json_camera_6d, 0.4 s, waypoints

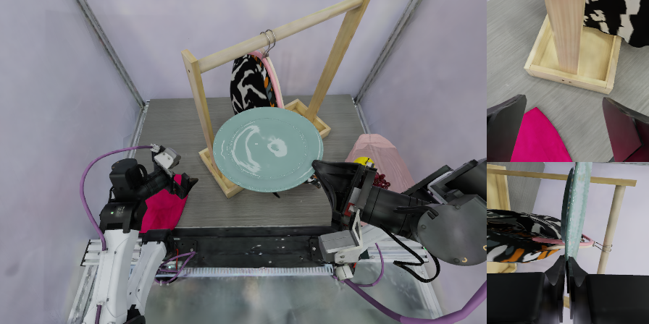R 134 14 394, -80 -27 53, -25 -66 -71, 2. L -188 28 702, 61 -46 65, 75 60 -28, 86. Camera 852, -2 -50 -87
{"right": {"position": [0.134, 0.014, 0.394], "rotation": [-0.540, 0.705, -0.459, -0.251, -0.656, -0.712], "gripper": 0.002}, "left": {"position": [-0.188, 0.028, 0.702], "rotation": [0.265, -0.655, -0.708, 0.749, 0.602, -0.277], "gripper": 0.086}}

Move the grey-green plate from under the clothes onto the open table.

{"right": {"position": [0.214, -0.093, 0.404], "rotation": [-0.923, 0.352, -0.154, -0.082, -0.571, -0.817], "gripper": 0.000}, "left": {"position": [-0.188, 0.028, 0.701], "rotation": [0.265, -0.655, -0.708, 0.749, 0.602, -0.277], "gripper": 0.086}}
